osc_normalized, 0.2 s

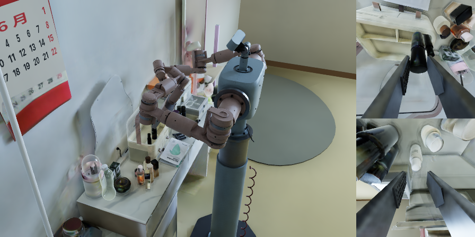R 502 -298 150, -2 -45 -89, 100 -6 0, 36. L 433 98 257, 49 11 -86, -20 98 1, 29. Camera -254 1454 1335, 31 -77 -56, -93 -37 0

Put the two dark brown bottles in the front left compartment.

[0.000, 0.000, 0.000, 0.000, 0.000, 0.000, 0.13, 0.070, 0.003, 0.000, 0.000, 0.000, 0.000, 0.47]
